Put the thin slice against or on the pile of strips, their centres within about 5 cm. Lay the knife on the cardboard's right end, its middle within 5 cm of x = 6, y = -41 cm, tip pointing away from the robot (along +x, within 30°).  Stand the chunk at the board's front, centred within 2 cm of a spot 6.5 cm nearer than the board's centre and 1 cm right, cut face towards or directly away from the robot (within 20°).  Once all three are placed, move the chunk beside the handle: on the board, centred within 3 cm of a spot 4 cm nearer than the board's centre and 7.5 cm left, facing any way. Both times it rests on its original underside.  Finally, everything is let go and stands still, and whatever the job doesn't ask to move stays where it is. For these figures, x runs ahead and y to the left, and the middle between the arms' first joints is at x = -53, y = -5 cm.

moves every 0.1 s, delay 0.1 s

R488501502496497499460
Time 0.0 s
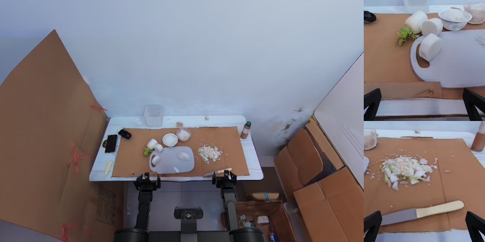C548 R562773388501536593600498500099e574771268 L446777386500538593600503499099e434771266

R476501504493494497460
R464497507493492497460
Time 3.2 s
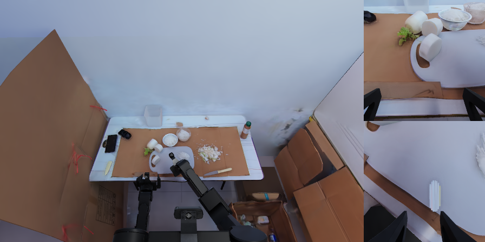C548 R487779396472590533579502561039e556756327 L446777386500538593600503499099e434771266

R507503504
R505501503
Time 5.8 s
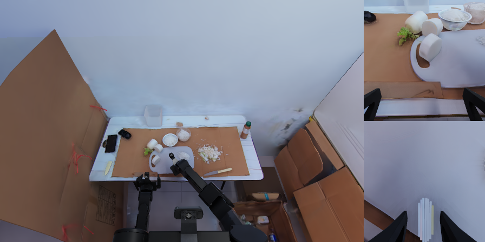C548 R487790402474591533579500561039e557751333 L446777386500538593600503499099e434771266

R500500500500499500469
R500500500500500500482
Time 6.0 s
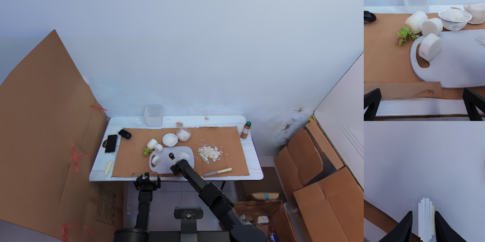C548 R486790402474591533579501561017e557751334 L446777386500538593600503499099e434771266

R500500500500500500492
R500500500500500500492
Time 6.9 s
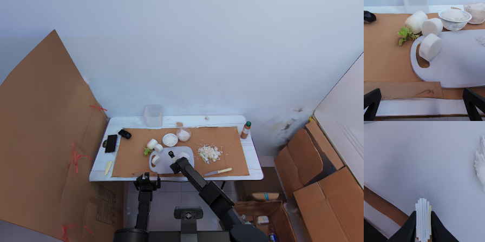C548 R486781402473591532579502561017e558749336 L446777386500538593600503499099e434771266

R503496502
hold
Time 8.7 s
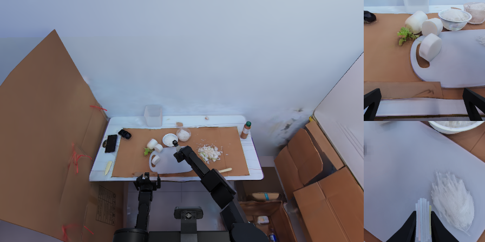C548 R494779423474590535580500560017e559735347 L446777386500538593600503499099e434771266

R510511514
R509511511498502499490
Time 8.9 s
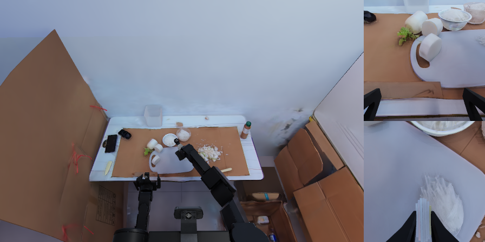C548 R496780425474590534580500560017e559734348 L446777386500538593600503499099e434771266

R506507509
R501503507
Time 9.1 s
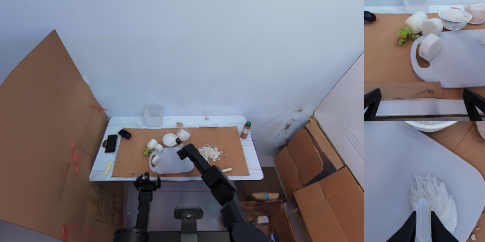C548 R498782426476591534581500559017e559733349 L446777386500538593600503499099e434771266

R499502506
R499504506
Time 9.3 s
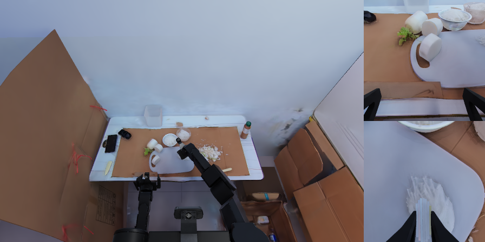C548 R498783428476591534580499559017e558732350 L446777386500538593600503499099e434771266

R500505506
R501505505
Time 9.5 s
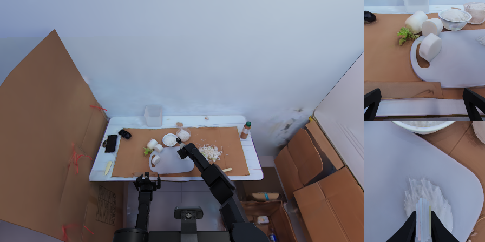C548 R498784429475591534580499559017e558731350 L446777386500538593600503499099e434771266

R500503503
R498501501
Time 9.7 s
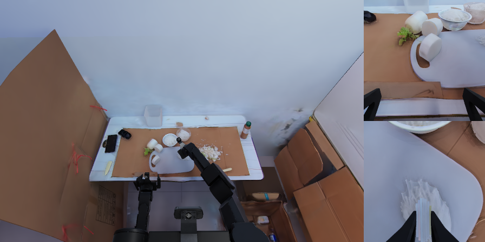C548 R499784429476591534581499559017e558731350 L446777386500538593600503499099e434771266

R497500501
R496499501
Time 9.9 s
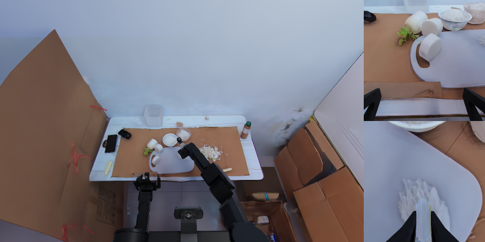C548 R499785429476591534581500559017e557730351 L446777386500538593600503499099e434771266

R497499500500501501514
R497499500500501501514
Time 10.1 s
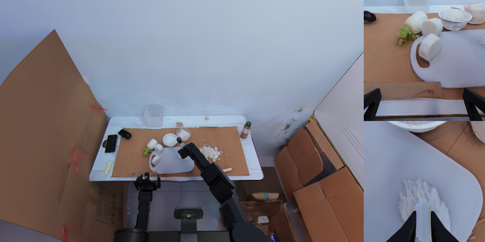C548 R499785429476591534581500559018e557730351 L446777386500538593600503499099e434771266

R497499500500500501511e500497502
R498500500
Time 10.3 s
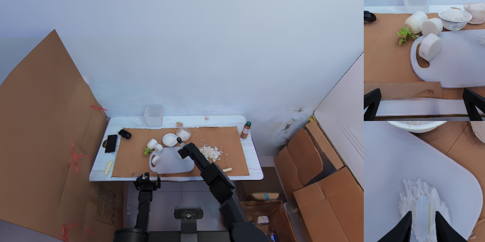C548 R498785429474591533581502559029e557730351 L446777386500538593600503499099e434771266

hold
R502500501
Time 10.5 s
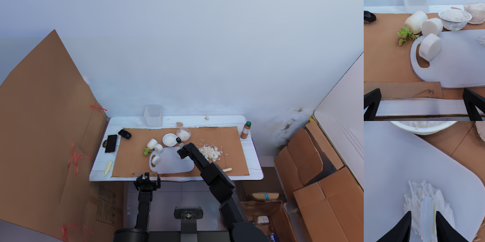C548 R497784429474591533580501559029e557730351 L446777386500538593600503499099e434771266

hold
hold
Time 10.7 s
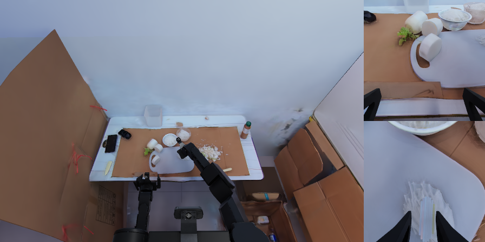C548 R498784429474591533581501559029e557730351 L446777386500538593600503499099e434771266

hold
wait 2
R510491496499498499500 L501498505495503501460
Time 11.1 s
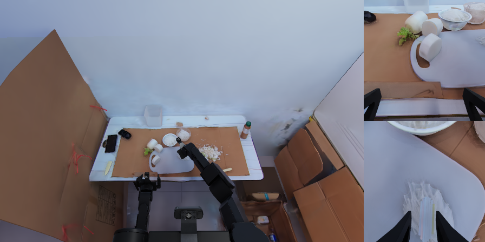C548 R498784429475591534581501559029e557730351 L446777386500538593600503499099e434771266

R518482492499497499500 L501495511491507503460
R529479490500491498500 L499486519492508504470
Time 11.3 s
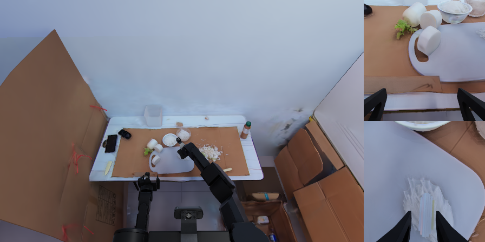C548 R502780428476592531578499562029e562730351 L447778387504548588600504493059e431771270

R533484487499486496500 L497483521493507504491
R525492490499490497500 L500489513496505502500
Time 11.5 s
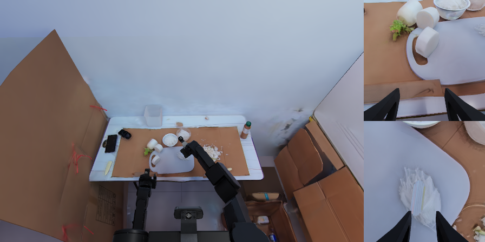C548 R507777426475593529573498568029e567729350 L447775390506552585599505490054e429770274

R524495489499489496500 L501492512495505503500
R526496484498485495500 L501496512491507503500
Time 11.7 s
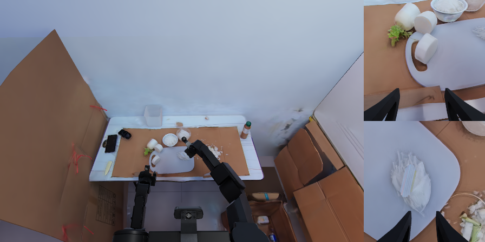C548 R511777424476594525568497574029e572729350 L447775390508555583599506486054e427769278

R524497489499489496500 L500492515495505503500
R531500491499491496515 L496491516496504503500
